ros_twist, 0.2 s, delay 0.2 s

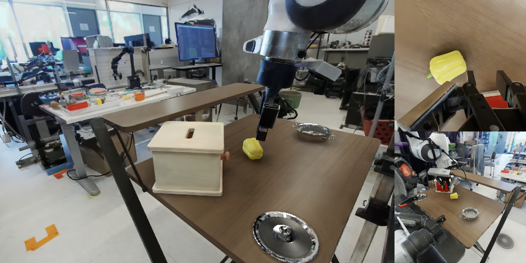R 578 137 92, 13 7 -99, -51 86 -1, 33. Camera 342 559 287, 69 -62 -37, -68 -73 -4

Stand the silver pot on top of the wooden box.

twist: {linear: {x: -0.017, y: -0.246, z: -0.013}, angular: {x: -0.05, y: 0.13, z: -0.55}}
gripper: {position: 0.036}
